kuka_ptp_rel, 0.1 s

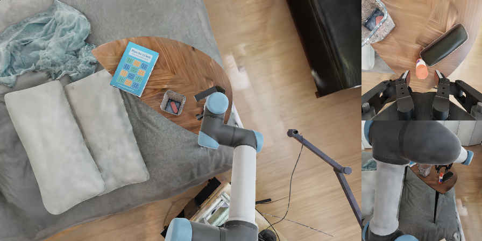R joints -238 -66 99 -124 -90 -39, 432 -445 99, 1 0 -100, -33 -94 0, 48. Camera 401 -231 1361, 8 -8 -99, -71 -70 0

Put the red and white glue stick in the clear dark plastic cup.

PTP_REL {A1 -0.02, A2 0.48, A3 0.29, A4 -0.77, A5 0.00, A6 -0.02}
GRIP(47.6)
